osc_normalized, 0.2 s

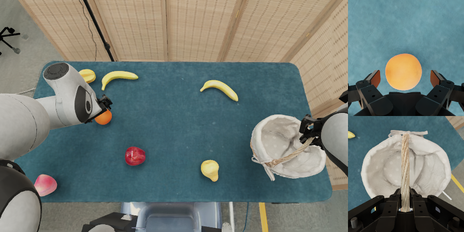R 424 -364 321, 0 0 -100, -60 -80 0, 7. L 497 370 85, 0 -1 -100, -70 71 -1, 84. Camera 238 12 851, 36 4 -93, 14 -99 1

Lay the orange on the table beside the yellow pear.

[0.001, -0.002, -0.001, 0.000, 0.000, 0.000, 1.00, -0.002, 0.001, -0.059, 0.000, 0.000, 0.000, -1.00]
